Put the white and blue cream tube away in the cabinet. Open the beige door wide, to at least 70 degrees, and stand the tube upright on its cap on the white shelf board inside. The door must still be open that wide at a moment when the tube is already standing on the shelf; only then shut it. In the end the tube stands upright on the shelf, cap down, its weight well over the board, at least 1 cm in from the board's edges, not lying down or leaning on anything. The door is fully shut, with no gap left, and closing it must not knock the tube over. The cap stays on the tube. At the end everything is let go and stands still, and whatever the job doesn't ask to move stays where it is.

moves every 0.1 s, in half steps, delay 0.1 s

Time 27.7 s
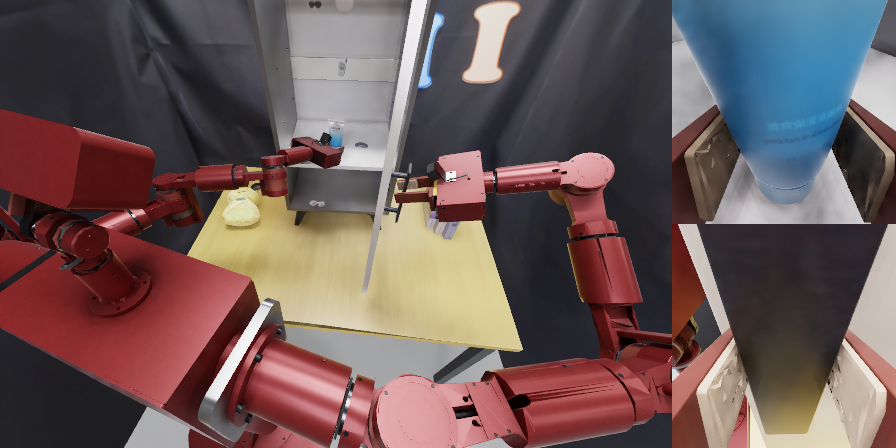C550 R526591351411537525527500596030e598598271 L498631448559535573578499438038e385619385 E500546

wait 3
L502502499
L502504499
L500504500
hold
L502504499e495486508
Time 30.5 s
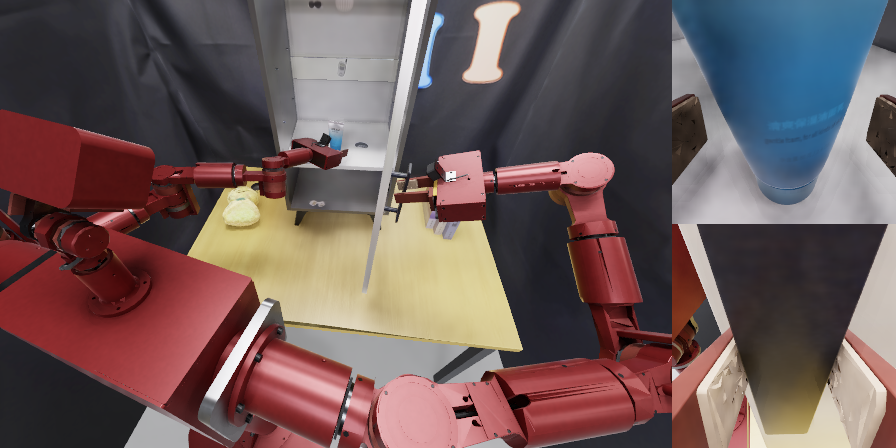C550 R526591351411537525527500596030e598598271 L497632448559534573578499438074e383615388 E500546

L467498461
L455498446
L441498430
L430498417e449510525
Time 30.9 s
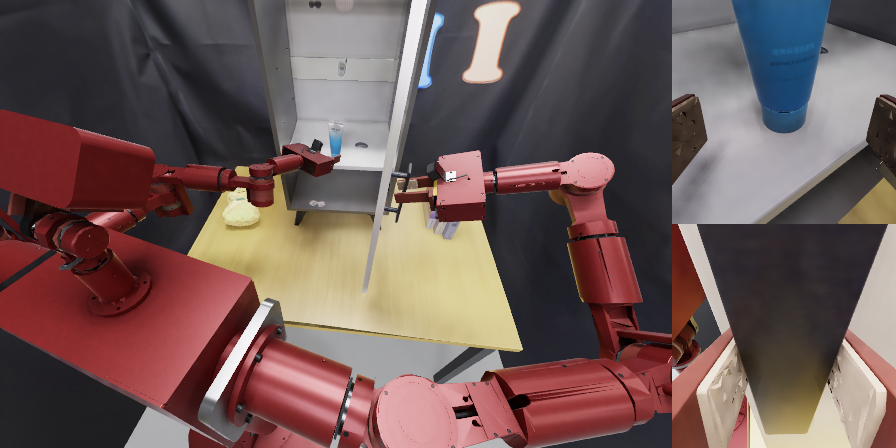C550 R526591351411537525527500596030e598598271 L490631438559535573578500438074e377617392 E500546

L416498420500496500500e451512522
L403496427500494500500
L390498448500488500500
L381500471500484500500
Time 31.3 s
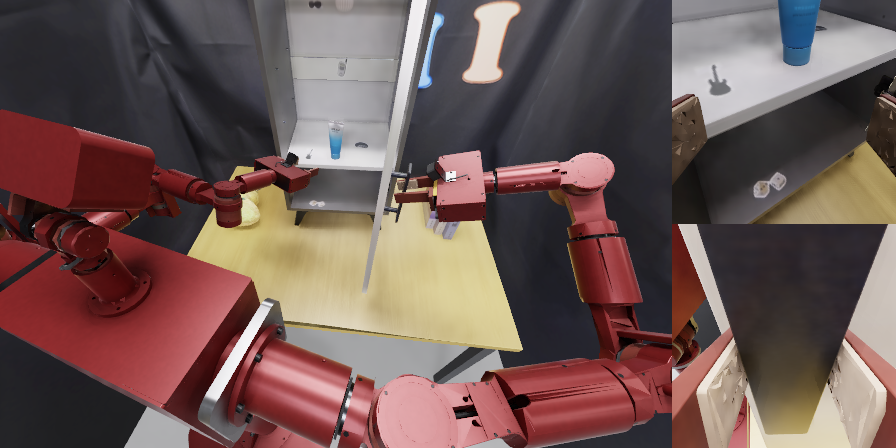C550 R526591351411537525527500596030e598598271 L471631422556535575580500441074e366621396 E500546

L381498488500480500500
L375500507500476500500
L384500510500478500500
L393500511500480500500
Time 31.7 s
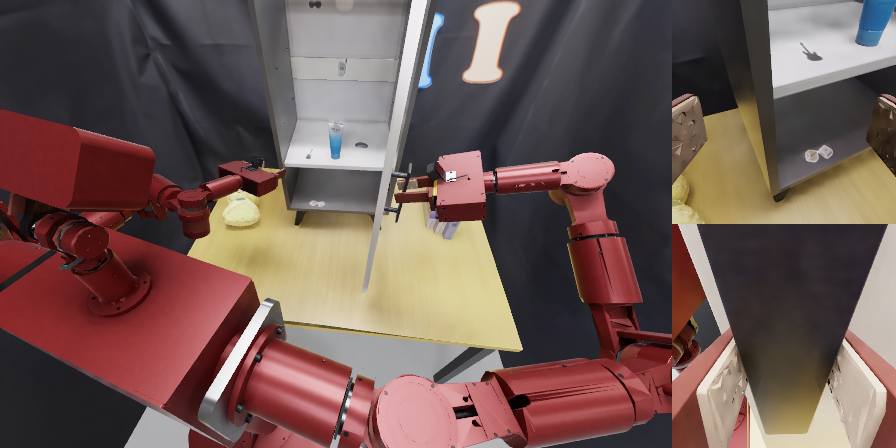C550 R526591351411537525527500596030e598598271 L445630420544535583589500454074e357625398 E500546

L418500508500484500500e469536496
L438502505500488500500e478538493
L471504502
L494502500
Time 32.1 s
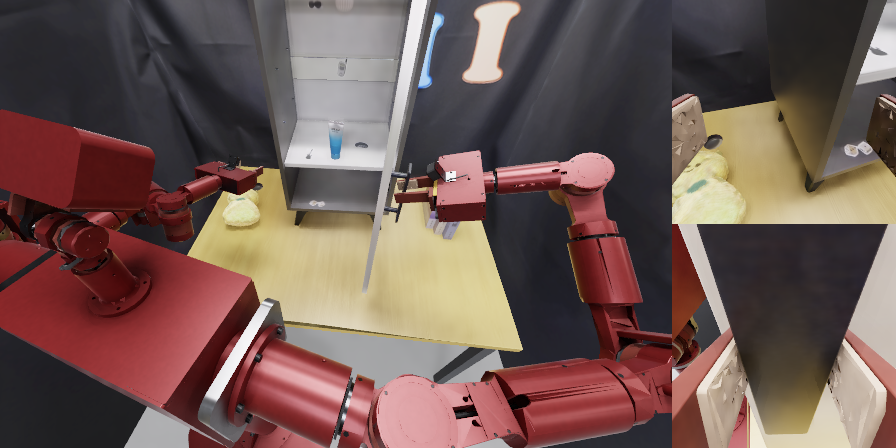C550 R526591351411537525527500596030e598598271 L429630422535534587593500463074e350630398 E500546

hold
hold
R486500503500504500490
R472500506500510500490
R455502510501516497490
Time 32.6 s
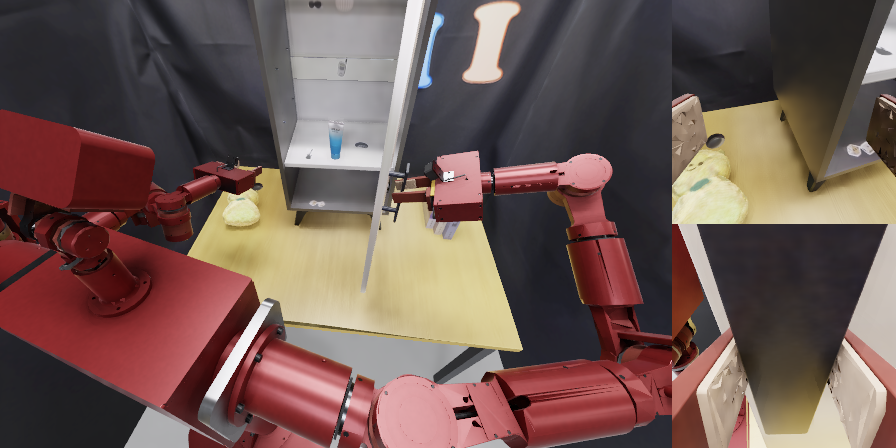C550 R524591351411537527529500596030e598597270 L429630422534534587593500464074e350630398 E500546

R440502516501522497490
R426500525502528499490
R419500534502530499490
R418502538502530499490
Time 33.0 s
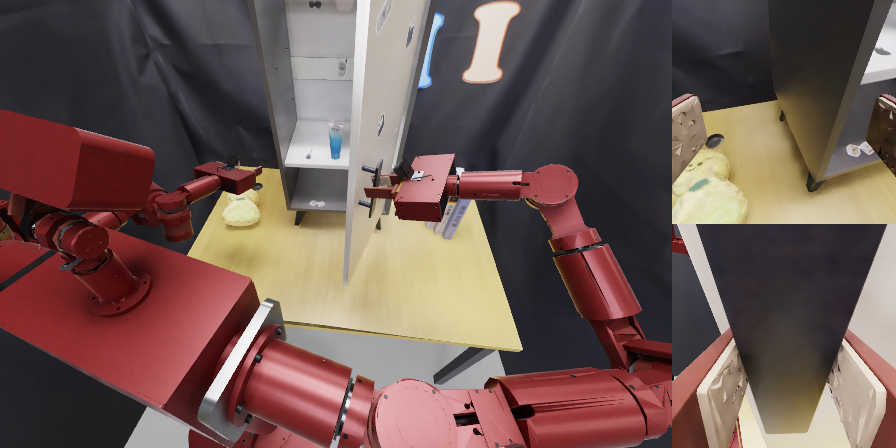C550 R511591355418538543547500588030e598595268 L429630422535534587593500463074e350630398 E500546

R422500542502530499490
R426500547501530497490
R429500550503530497490
R433500555503530497490
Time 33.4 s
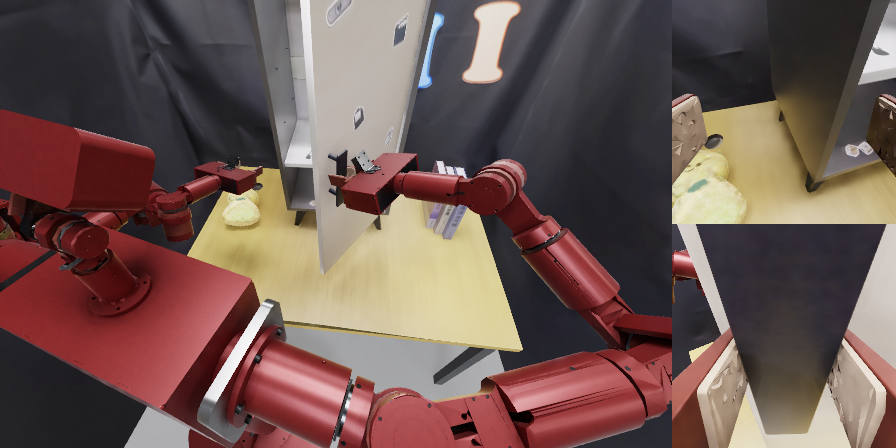C550 R494590365430537561566500575030e595586275 L429630422535534587593500463074e351630398 E500546

R436500558503528497490
R442500556501526497490
R448500555501524497490
R453500558501524497490
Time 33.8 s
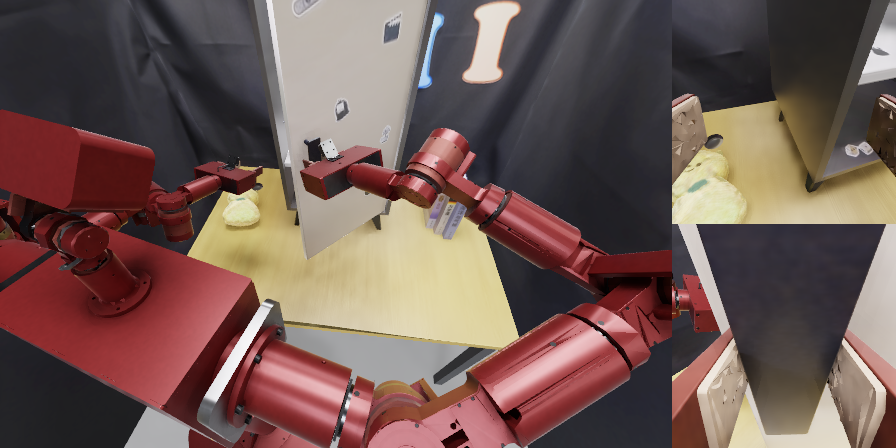C550 R481590377445537575581500559030e584570289 L429630422535534587593500463074e351630398 E500546

R458502558501526497490
R456502565501526497490e414452572
R457502573501528497490e405460571
R459502581501530497490
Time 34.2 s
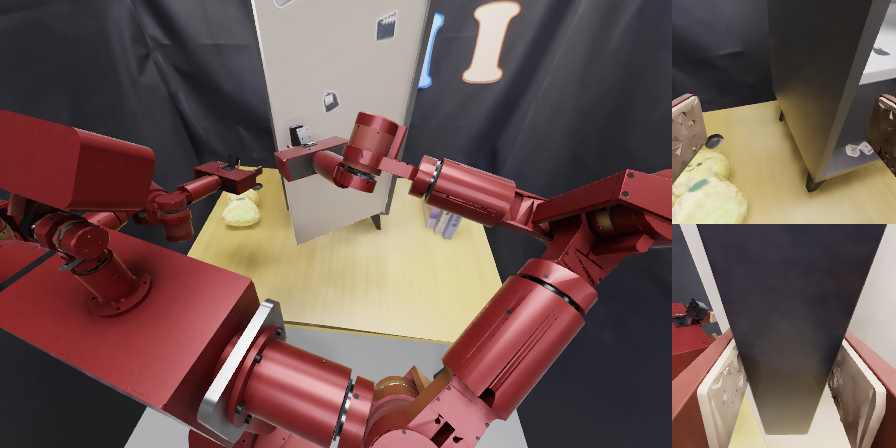C550 R472590390461537584591500542030e567560305 L429630422535534587593500463074e350630398 E500546

R461502585501532497490
R472502574499528498490
R478502563499524498490
R480502580500528500490
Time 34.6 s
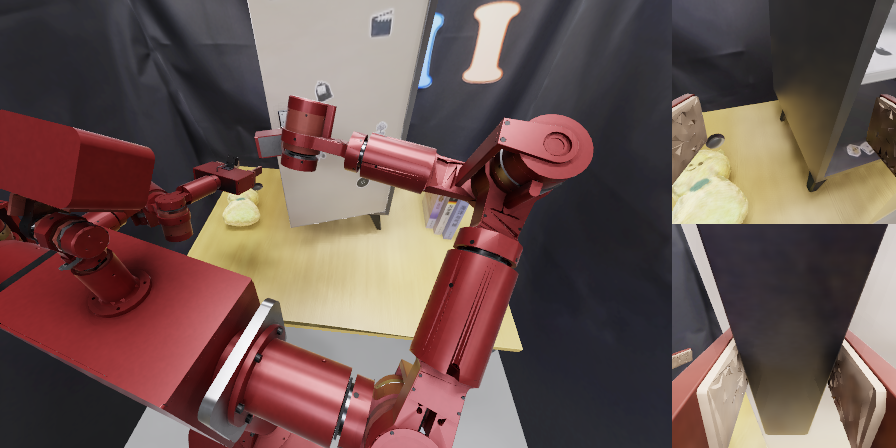C550 R465591407480537591598500521030e546557318 L429630422534534587593500464074e350630398 E500546

R480502599500536500490
R486502578500528500490
R485504542499514498490
R496502523500508500490
